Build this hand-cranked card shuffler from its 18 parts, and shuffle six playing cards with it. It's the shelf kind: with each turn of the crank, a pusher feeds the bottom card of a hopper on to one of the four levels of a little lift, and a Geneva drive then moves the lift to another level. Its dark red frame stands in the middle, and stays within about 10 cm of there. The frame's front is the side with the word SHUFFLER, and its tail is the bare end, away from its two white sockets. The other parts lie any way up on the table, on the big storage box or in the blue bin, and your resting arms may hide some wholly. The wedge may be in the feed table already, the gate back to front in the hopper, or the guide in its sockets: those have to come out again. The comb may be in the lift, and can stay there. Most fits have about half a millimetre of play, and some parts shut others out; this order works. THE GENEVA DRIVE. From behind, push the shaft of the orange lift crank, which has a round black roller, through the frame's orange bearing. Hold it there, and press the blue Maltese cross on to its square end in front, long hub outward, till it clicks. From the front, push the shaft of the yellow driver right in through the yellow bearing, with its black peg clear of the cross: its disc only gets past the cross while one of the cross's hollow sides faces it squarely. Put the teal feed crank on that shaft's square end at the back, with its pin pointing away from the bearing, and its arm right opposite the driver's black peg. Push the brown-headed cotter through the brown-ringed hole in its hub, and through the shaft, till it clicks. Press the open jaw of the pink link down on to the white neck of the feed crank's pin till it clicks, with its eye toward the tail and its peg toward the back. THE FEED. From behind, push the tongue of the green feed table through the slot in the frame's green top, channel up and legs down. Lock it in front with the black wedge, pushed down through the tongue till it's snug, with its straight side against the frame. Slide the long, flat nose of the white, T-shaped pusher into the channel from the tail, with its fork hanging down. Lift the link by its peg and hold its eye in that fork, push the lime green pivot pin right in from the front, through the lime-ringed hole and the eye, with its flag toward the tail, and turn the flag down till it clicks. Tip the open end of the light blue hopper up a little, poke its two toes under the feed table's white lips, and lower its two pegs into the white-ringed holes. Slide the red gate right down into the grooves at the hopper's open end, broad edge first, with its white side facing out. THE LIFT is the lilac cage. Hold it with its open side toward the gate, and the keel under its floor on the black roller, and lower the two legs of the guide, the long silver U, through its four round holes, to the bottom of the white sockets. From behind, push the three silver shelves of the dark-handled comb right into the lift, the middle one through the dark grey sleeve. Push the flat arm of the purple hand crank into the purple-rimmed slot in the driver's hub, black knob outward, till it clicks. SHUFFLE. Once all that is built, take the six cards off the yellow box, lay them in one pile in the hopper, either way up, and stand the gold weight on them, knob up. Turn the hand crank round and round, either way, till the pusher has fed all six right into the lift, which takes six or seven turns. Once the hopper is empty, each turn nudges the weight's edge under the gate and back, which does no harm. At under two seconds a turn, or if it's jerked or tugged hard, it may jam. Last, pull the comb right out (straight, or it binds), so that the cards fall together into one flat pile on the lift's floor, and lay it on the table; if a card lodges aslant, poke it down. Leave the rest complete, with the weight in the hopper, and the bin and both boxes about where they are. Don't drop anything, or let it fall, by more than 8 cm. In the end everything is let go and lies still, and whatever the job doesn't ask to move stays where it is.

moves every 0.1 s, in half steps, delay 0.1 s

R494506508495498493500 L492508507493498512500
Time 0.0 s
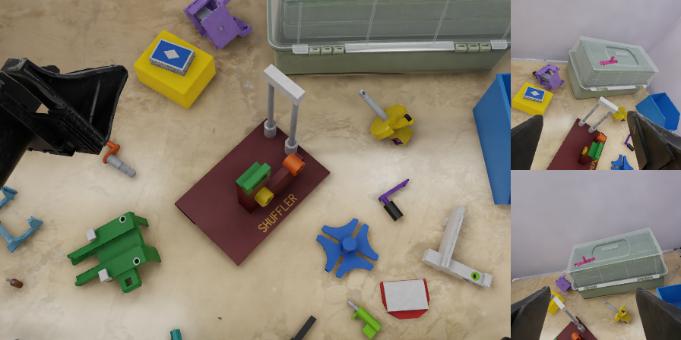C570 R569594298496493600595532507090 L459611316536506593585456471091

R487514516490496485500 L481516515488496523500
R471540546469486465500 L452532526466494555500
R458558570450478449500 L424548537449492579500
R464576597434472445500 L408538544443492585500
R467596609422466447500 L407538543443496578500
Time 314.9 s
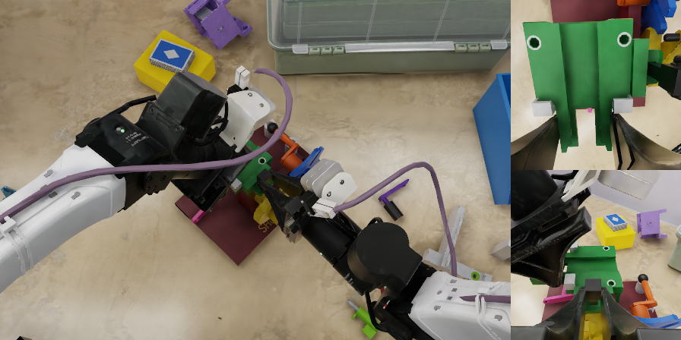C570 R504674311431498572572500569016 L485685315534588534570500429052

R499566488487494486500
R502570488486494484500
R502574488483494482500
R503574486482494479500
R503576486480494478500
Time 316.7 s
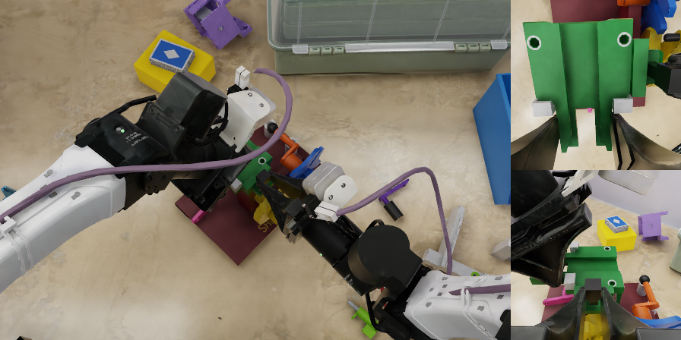C570 R503675311430495572572500570016 L485685315534588534570500429052

R497518494494496494500
R503492504501502503514
R509470514507508508500
R516452522513514514511
R521424534520520522500
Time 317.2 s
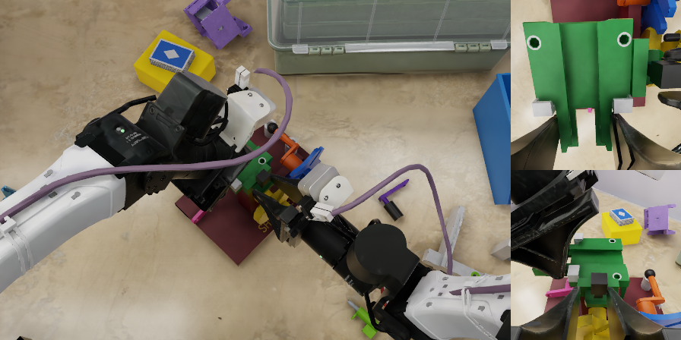C570 R503678310428499570570500572029 L485685315534588534570500429052

R521422534520520522500
R520424531520520522500
R515424524517516518500
R510424519515512515500
R501418519510508510500
R491416520508506506500
R486422522506504506500
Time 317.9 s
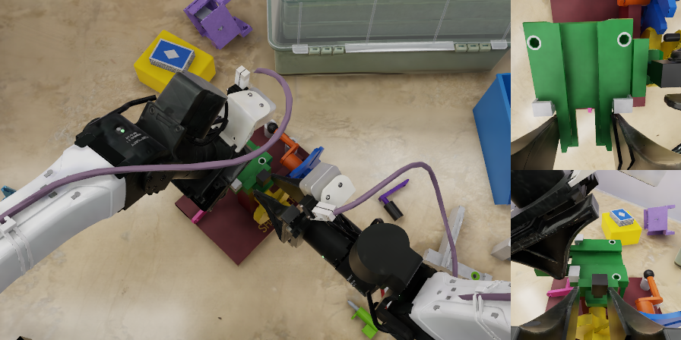C570 R503676310428501569569500572030 L485685315534588534570500429052

R483432523504504505500
R491446520506506506478
R492450519507506508477
R491448513510504512483
R485448508510500512492
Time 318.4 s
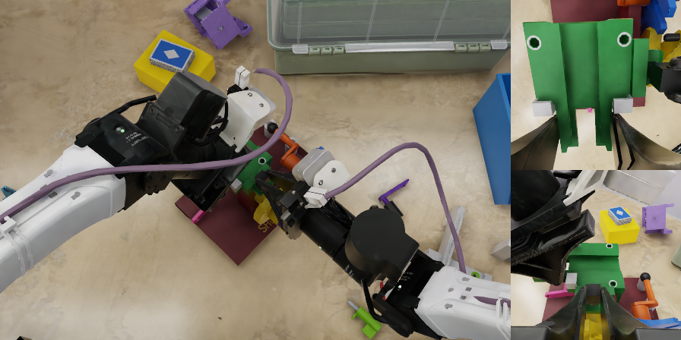C570 R503674312429506570570499571016 L485685315534588534570500429052

R485448508510500512492
R485448508510500512492
R486448509510500512490
R485448508510500512490
R487448507511500513490
R487448507511500513490
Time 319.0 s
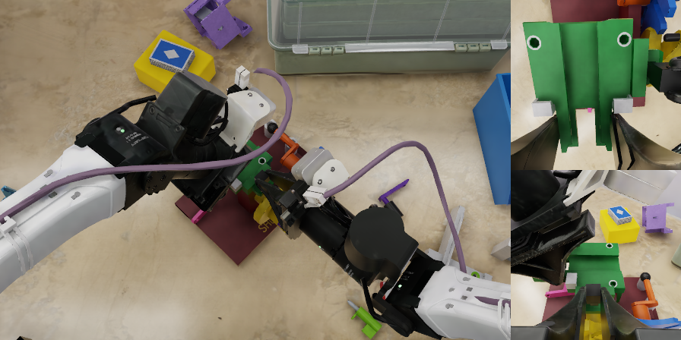C570 R503674312429506570570499571016 L485685315534588534570500429052

R487448507511500513490
R496482503504500505490
R505514498497502496490
R509528496493502492490
R511544492490500485490
R518572487483500477490
R526602482476502469490
R534624475470502463490
R542650468463502455490
R541648470464502456490
R539644469464500456490
R537638472467500460490
R534630475469500461490
R522584484479500475490
R510540494490500488490
R506520497497502494490
R503502499500500500490
R503504499
R503506499
R503508499
R503508499
R503506499
R503506499
R503506499
R503508499
R506510501497502496490 L501500503
R510514503497504496490 L502500505501502498490
R519524508494508494490 L506502510
R527534512490512493490 L509504514504502497490
R537560511482514486490 L510504515
R545588508476514478490 L510504515
R551616498468514471490 L510504515
R559640491461514463490 L510504515
R559650484462514457490 L510504512
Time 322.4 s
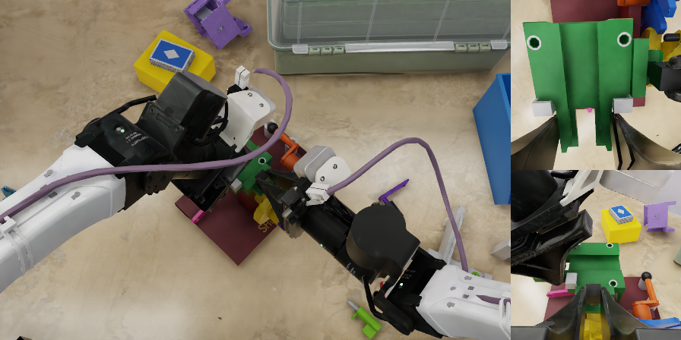C570 R503674312428507569570502572016 L485685315534588534570500429052

R560660477460512452490 L510504512
R558660476461510450490 L510502512
R558662476461510450490 L508502511
R553648481464510456490 L506502510
R545632483467508460490 L507502508
R532582492479508475490 L503500506501502498490
R515534501491506491490 L500500504
R512514504495506497490 L499500502500502500490
R506496506501504503490
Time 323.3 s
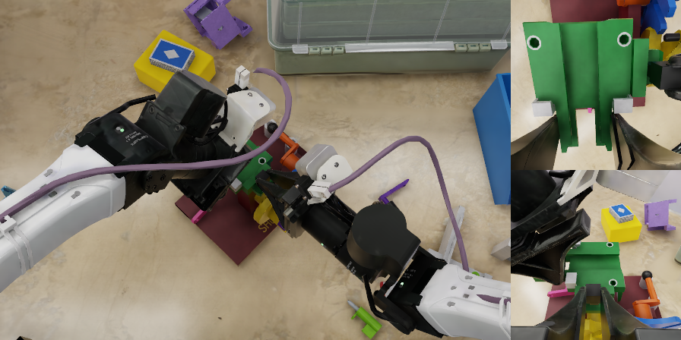C570 R503674312428507569570503572016 L485685315534588533570500429052

R508500506
R508500506
R509500505
R509500505
R508500506
R508500506
R507500504
R507500504
R505500503
R507500504
R504500502
R504500502
R504500502
R504500502
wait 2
R504500502
R503494504 L499500502500502500520
R502488505504502502490 L497502501500502500520
R501480507506502506520 L497500501499502502519
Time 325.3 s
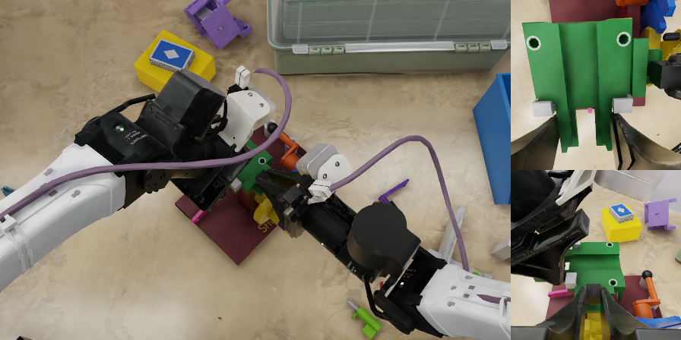C570 R503674312428507569570504572016 L486684315536588531567499426061

R497470510508502506520 L489500508500488504500
R497470510508502506518 L480476503497482505500
R494466511510502507500 L472456497496478507500
R514480491506502501500 L451454485474476506500
R532494470502500496500 L429464471450474505500
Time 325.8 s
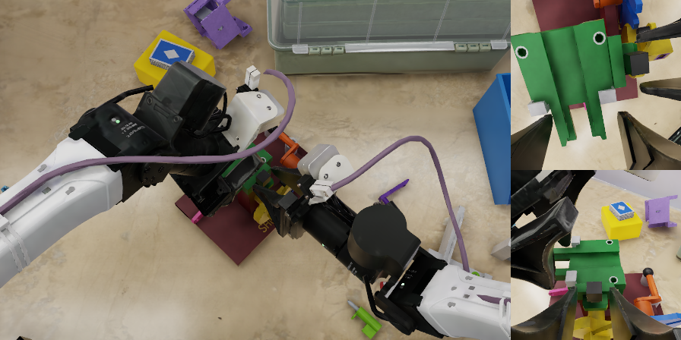C570 R503675312428508569570505571035 L487679314540587527560497420071

R552512453497502489500 L406490464420466496500
R562520452491506484500 L388520463396458490500
R558524463482510470500 L387530460383450481519
R557530474473514456500 L398518457381446473519
R561508501471518439517 L411494471394442466513
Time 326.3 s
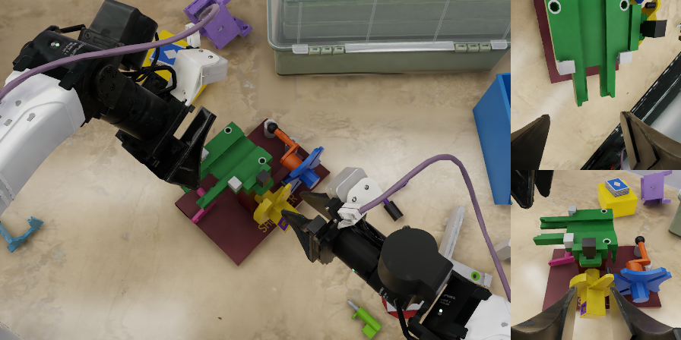C570 R514679303431519570572504570035 L474675315551586497566458437083

R562478524472520429517 L420478485404440463500
R579446542478520418512 L436478488425448471500
R605442549480520406500 L449484489436456480500
R636470538474516391500 L472488476451472494500
R652490525465508382500 L486492472461482502500
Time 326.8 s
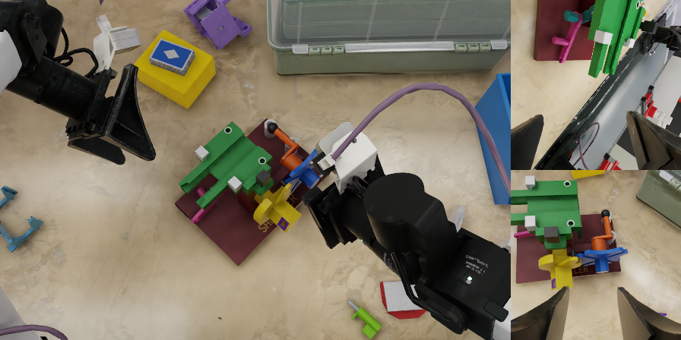C570 R525671308453553571578488561051 L460674320574565485562425476090

R660506501457500382500 L489498469467486507500
R660512488450492385500 L488504471468488510500
R647522474440484396500 L486506470468488513500
R638528467434480403500 L486508470467488514500
R609548461425476419500 L486510475470488514500
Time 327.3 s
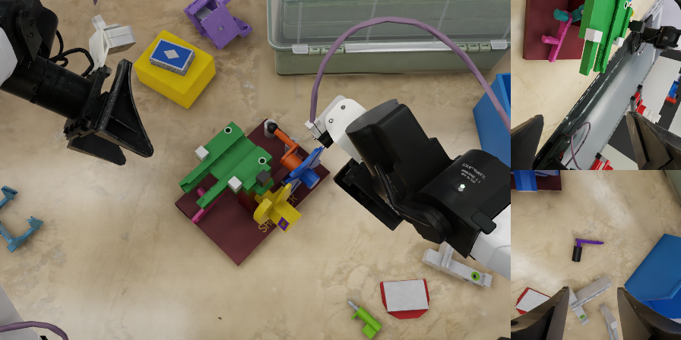C570 R550675309500587549563462567051 L460672319577562484559422480090

R587564456420474433500 L488510480475490514500
R557574453423476452500 L488512484480492512500
R532576453430478470500 L491510491486494509500
R510564460445482484500 L493508496493496505500
R502558462456486493500 L496506500
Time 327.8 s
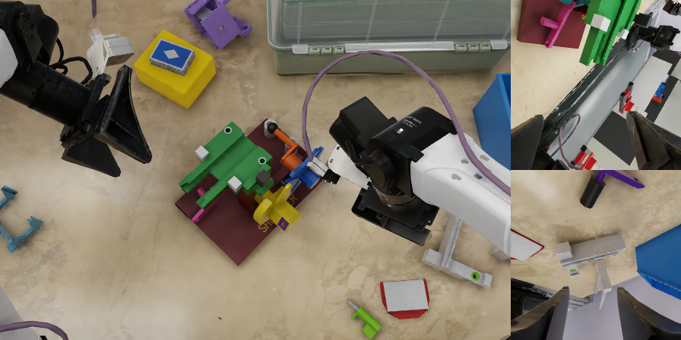C570 R563691301530595506546480586051 L459673316574564480563423491090

R499552463463490496500 L499502502
R497548467467490498500
R494540477474490498500
R495532484480490499500
R497518494488490501500
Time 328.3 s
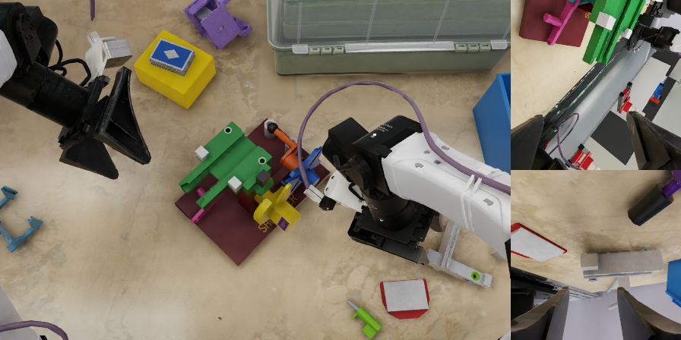C570 R563701294533594487546496589051 L459673315574564479564424493090

R496508500493490501500
R495502504495490502500
R495500504495490502500
R497500505496490500500
R497500505494490499500
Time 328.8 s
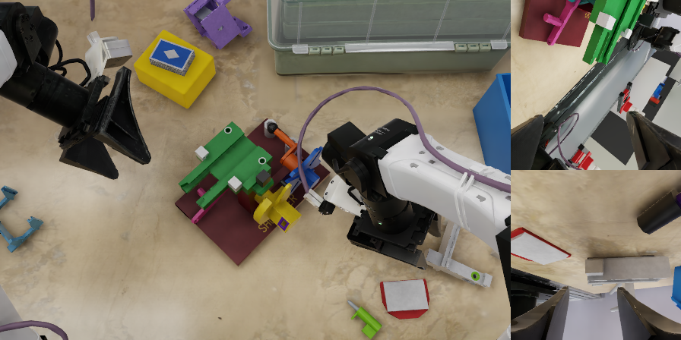C570 R563703293532593485546498589051 L459673315574564479564424493090

R497500505496490500500
R497498505496492500500
R494494506
R494494506
R495494504
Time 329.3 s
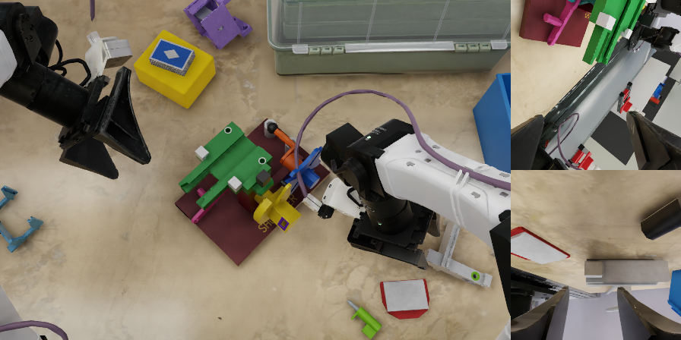C570 R563704293533593484542501591051 L459673316574564480564424493090

R499496502
R501496498
R502498496
hold
hold
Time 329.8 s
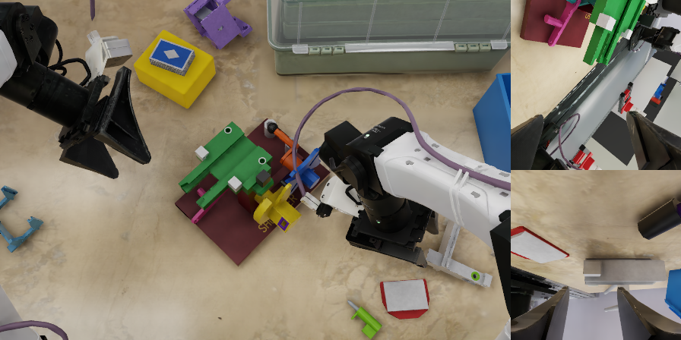C570 R563703293533593484542501591051 L459673316574564480564424492090

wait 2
R501510503504502502500
R504520505504502505500
R508528502504502505500
R512536499
R514538494
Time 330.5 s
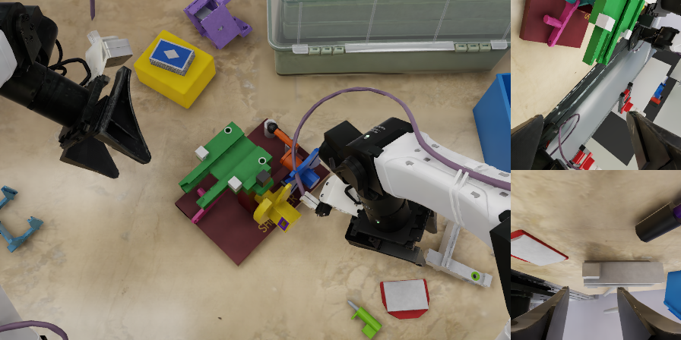C570 R562704294532593485542500591051 L459673316574564480564424492090

R514536494
R515534497
R513528498
R514528494
R514528491498500499500
